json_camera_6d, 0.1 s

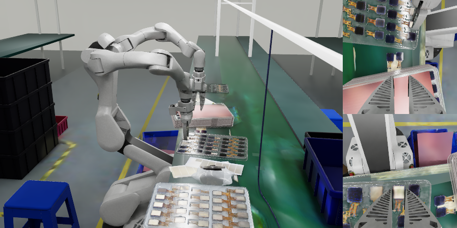R 88 132 1984, 4 87 50, 21 -49 84, 31. L 165 -36 2115, -1 94 34, -99 -4 10, 38. Camera 831, 0 -94 -34
{"right": {"position": [0.088, 0.132, 1.984], "rotation": [-0.976, -0.072, 0.204, 0.213, -0.494, 0.843], "gripper": 0.031}, "left": {"position": [0.165, -0.036, 2.115], "rotation": [-0.106, 0.338, -0.935, -0.994, -0.045, 0.097], "gripper": 0.038}}

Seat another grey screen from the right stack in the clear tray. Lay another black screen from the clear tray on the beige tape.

{"right": {"position": [0.088, 0.136, 1.983], "rotation": [-0.976, -0.074, 0.207, 0.216, -0.492, 0.844], "gripper": 0.028}, "left": {"position": [0.165, -0.036, 2.115], "rotation": [-0.106, 0.338, -0.935, -0.994, -0.045, 0.097], "gripper": 0.039}}
